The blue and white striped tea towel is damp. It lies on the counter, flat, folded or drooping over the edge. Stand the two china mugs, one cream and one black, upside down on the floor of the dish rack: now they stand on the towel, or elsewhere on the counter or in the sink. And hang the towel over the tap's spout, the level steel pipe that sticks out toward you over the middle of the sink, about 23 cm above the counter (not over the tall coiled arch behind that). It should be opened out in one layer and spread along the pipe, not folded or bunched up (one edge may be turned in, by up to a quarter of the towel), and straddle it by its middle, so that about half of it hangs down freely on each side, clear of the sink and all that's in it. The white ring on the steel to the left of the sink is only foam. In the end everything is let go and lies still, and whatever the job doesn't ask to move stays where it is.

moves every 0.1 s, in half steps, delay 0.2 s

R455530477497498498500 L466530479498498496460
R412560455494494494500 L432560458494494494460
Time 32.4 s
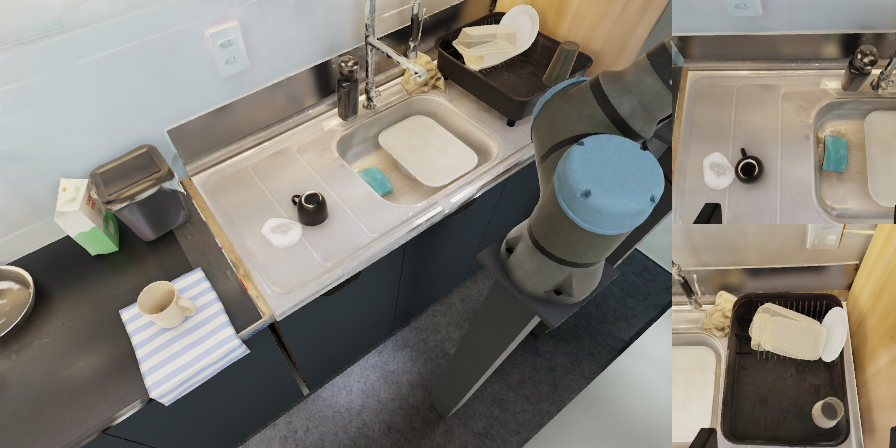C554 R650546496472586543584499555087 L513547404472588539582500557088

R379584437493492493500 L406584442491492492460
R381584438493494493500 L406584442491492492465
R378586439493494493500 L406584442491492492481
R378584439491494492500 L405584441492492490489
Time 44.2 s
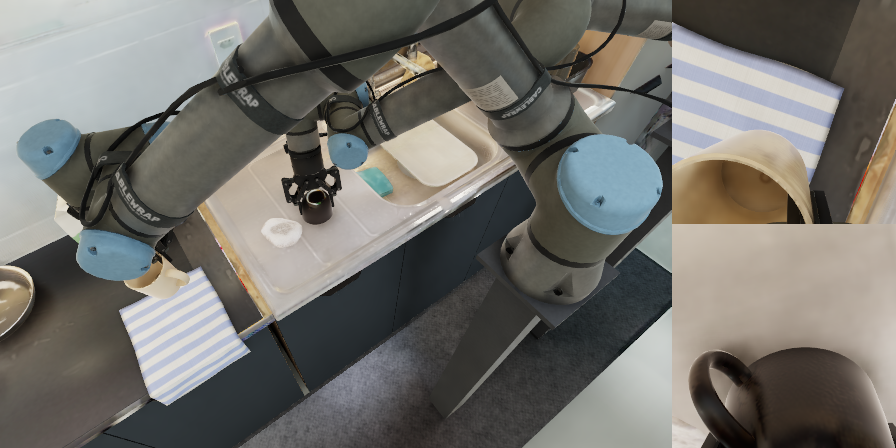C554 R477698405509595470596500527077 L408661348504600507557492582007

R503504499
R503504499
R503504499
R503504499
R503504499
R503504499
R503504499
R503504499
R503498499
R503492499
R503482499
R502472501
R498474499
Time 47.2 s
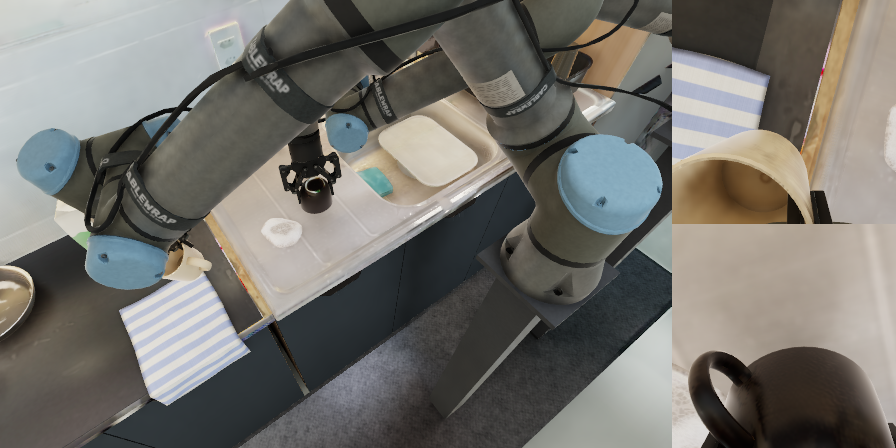C554 R478686406509595470596500528077 L421655354513596527562471573007

R551444517 L579470535536514487493
R579456525 L579468535537514485493
R594464527 L578468534534514486493
R614466533500498500490 L578468534536512487493
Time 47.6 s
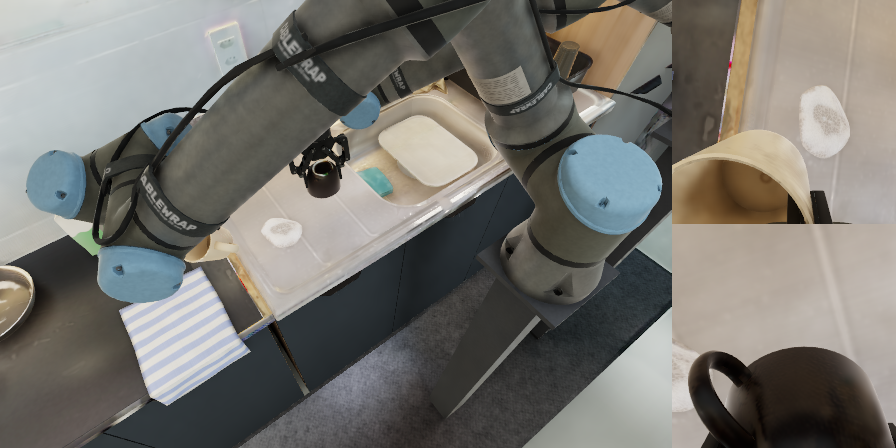C554 R484676408509595470596499528077 L433650360522587544564454561007

R617462535500494500490 L579468535536512487493
R626456536500490500490 L579468535537512485493
R631452536502486501490 L578468534534514486493
R632448537502486501490 L578468534534512486493
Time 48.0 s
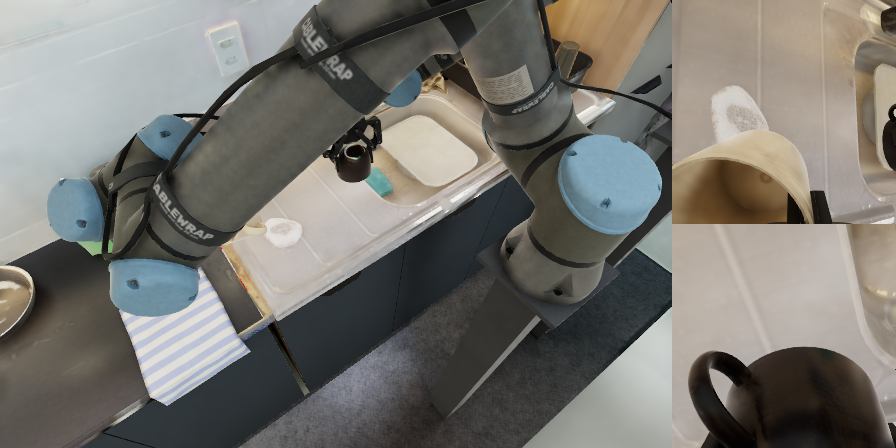C554 R505668414510595470595499530077 L449644367534571561564434540007

R633448540500486500490 L578468534536512487493
R630450540500486500490 L578468534536512487493
R632454541500484500490 L578468534536514487493
R630458545500484500490 L581470533534514486493
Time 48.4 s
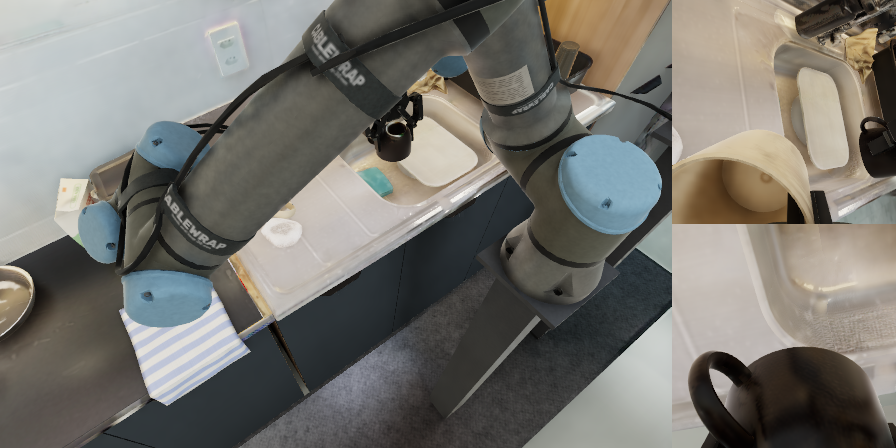C554 R529658421512595471592500539077 L463638373545553572560422519007

R627464550500486500490 L581470533536512484493
R624472558500486500490 L578470534536512484493
R621478563500486500490 L578470534537512485493
R618486571500486500490 L578470534536514487493
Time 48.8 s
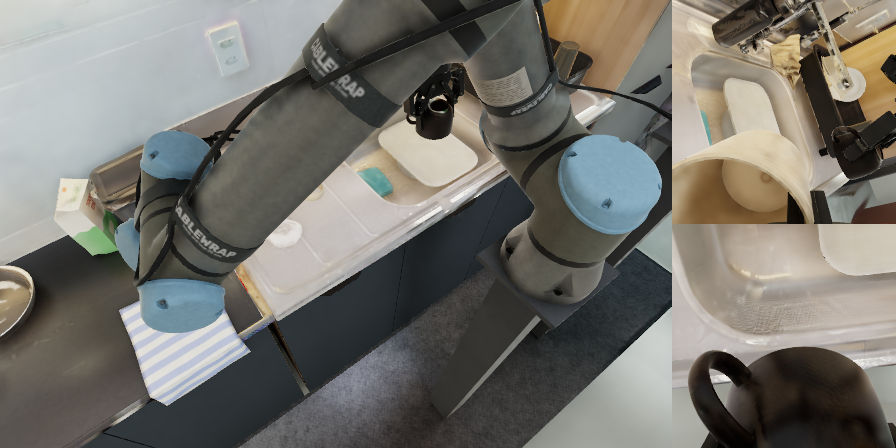C554 R552651429515595473588500547077 L477632379555532577554416497007

R615490573500488500490 L581470533536514487493
R612500581500488500490 L579468535536514484493
R609504586501486498490 L579468532536512484493
R608514595501486498490 L579468532536512484493
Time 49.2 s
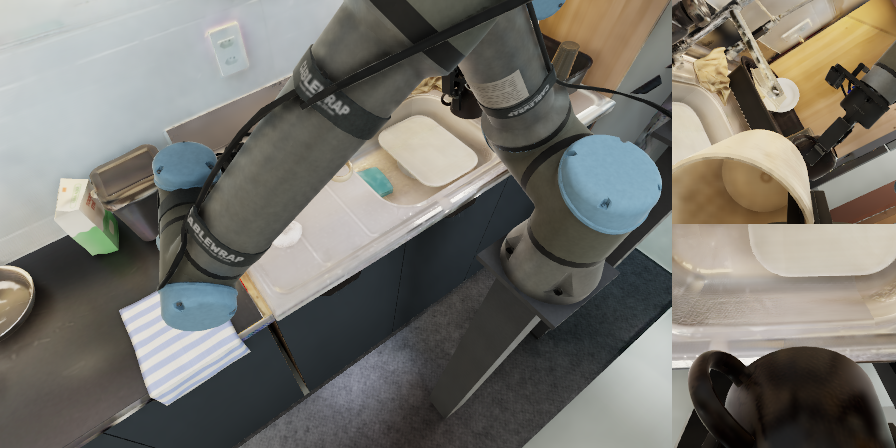C554 R573648442516595474584501554077 L491626385563510577546415473007

R603518599501486498490 L579468532536514487493
R603524604498488499490 L579468532537514485493
R600526604500486500490 L579468532537514485493
R602526605500488500490 L577468531536512484493
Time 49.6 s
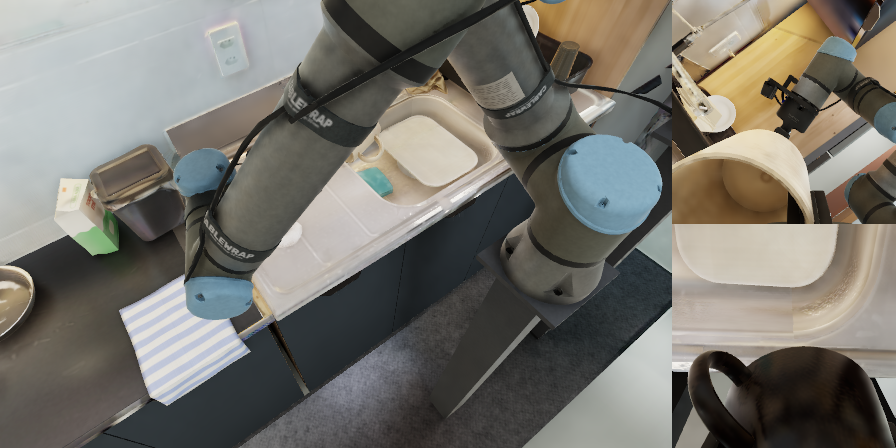C554 R592650459519595476579500561077 L505620391569488571536420451007

R602528605500486500490 L577468531534514486493
R601528607499488497490 L549480519522508490493
R602530605499486497490 L523492509510504495493
R589530592499490497490
